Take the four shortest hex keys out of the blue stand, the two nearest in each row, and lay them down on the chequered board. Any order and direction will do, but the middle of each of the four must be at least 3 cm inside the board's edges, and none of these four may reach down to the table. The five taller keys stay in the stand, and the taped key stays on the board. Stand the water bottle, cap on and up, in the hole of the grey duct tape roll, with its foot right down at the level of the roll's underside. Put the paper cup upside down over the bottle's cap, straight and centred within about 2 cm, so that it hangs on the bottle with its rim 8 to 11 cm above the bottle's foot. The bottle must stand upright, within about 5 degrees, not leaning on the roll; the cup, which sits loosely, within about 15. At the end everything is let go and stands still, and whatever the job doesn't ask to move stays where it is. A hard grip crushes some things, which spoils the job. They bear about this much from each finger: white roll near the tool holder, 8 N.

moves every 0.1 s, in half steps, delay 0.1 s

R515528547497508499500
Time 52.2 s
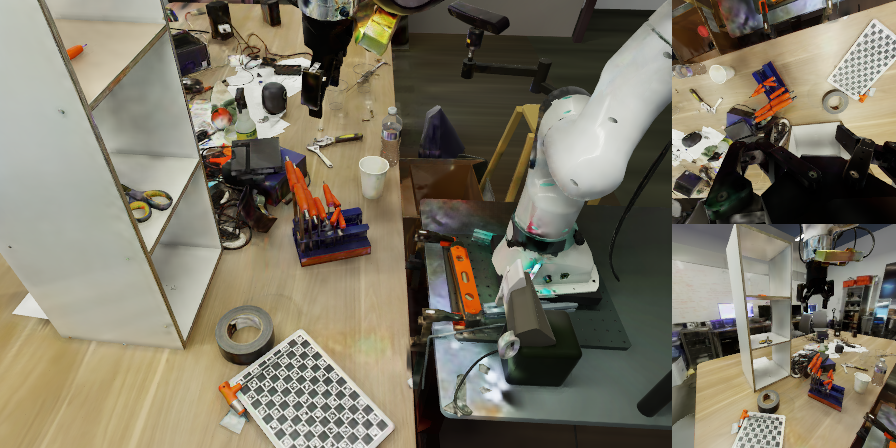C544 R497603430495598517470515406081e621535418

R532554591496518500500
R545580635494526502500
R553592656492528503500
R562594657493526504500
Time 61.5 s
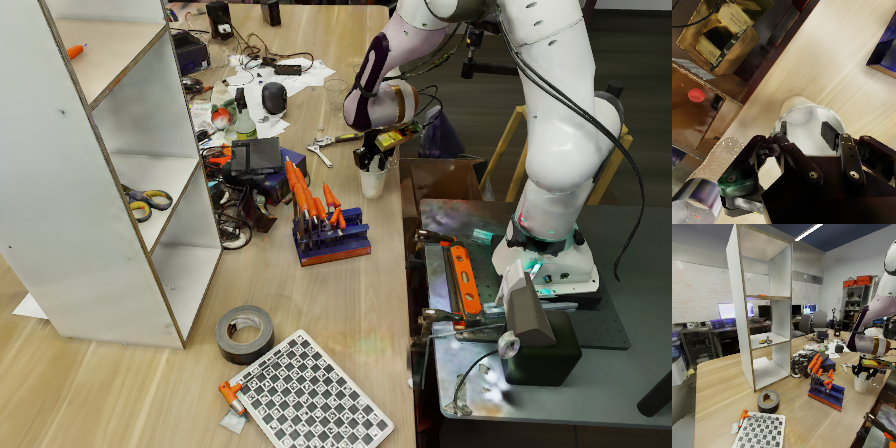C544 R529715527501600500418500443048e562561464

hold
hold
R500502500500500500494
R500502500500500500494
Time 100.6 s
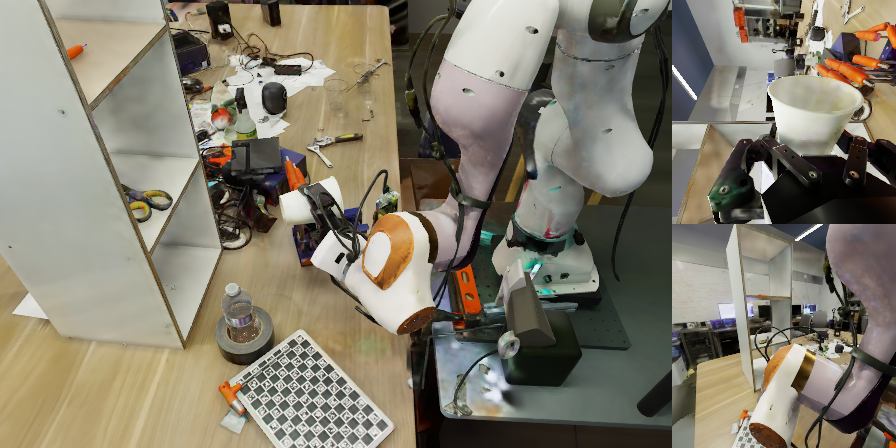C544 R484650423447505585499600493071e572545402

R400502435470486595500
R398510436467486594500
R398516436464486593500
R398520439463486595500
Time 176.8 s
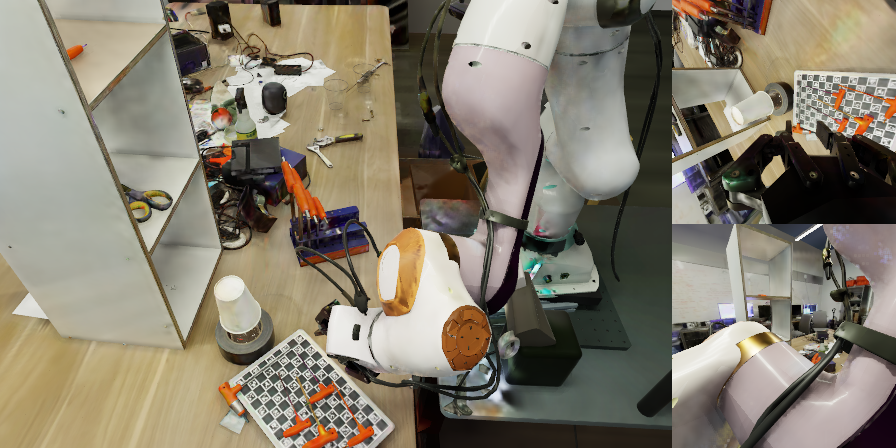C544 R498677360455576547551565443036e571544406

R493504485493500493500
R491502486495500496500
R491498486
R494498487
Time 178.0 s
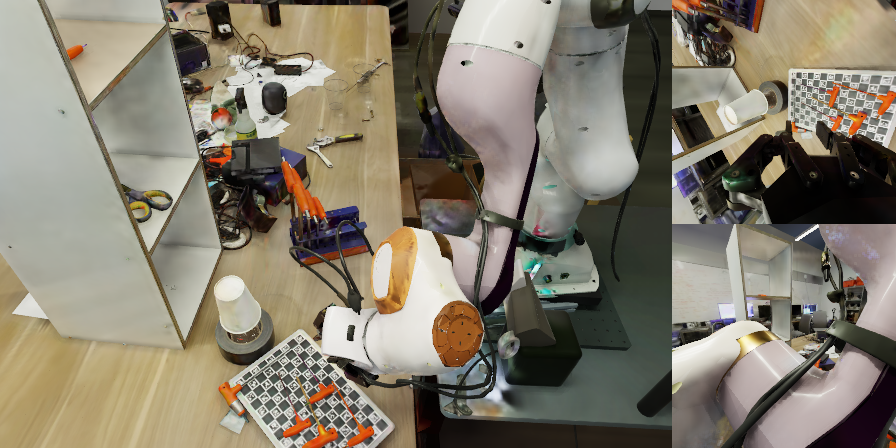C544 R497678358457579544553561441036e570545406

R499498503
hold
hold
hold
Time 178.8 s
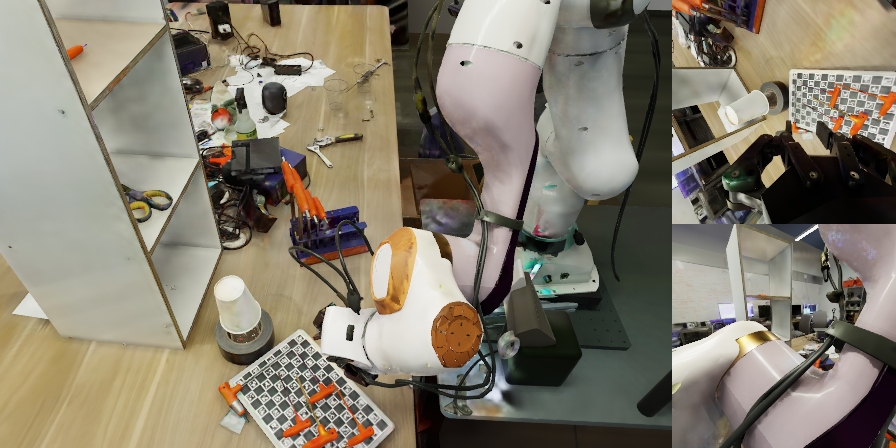C544 R497677358458579544552561441036e570545406

hold
hold
hold
hold
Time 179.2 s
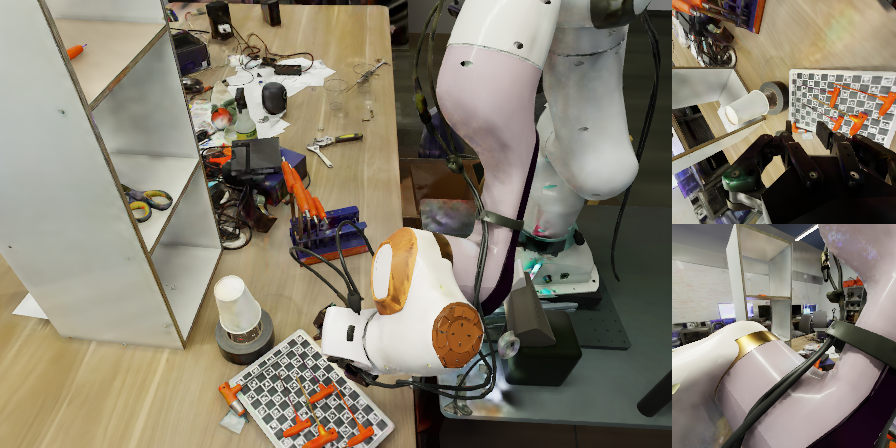C544 R497677358458579544552561441036e570545406

hold
hold
hold
hold
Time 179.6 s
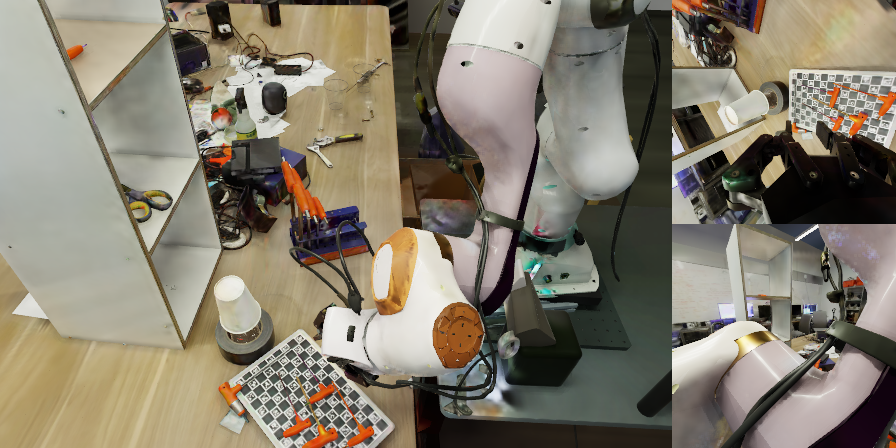C544 R497677358457579544552562441036e570545406

done
